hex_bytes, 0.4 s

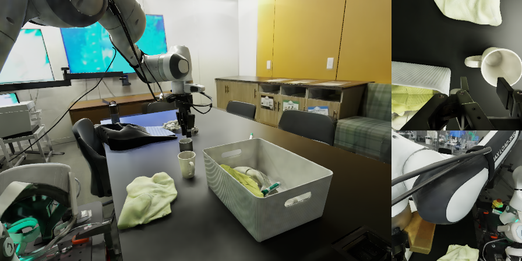R -57 286 864, 1 100 -7, -45 7 89, 40. Camera 517, -2 30 95, 100 6 0

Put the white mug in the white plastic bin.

7DBA1C8DA82E8098566D7
